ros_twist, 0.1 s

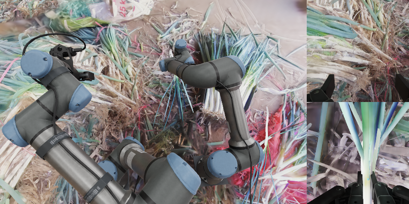R 769 -201 96, 2 0 -100, 2 100 0, 12. L 377 334 608, 47 1 -88, 1 -100 -1, 87. Camera -100 44 1232, 47 -3 -88, -9 -100 -1

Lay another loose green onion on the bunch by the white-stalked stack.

right_twist: {linear: {x: 0.000, y: 0.000, z: 0.000}, angular: {x: 0.00, y: 0.00, z: 0.00}}
right_gripper: {position: 0.026}
left_twist: {linear: {x: 0.000, y: 0.000, z: 0.000}, angular: {x: 0.00, y: 0.00, z: 0.00}}
left_gripper: {position: 0.087}
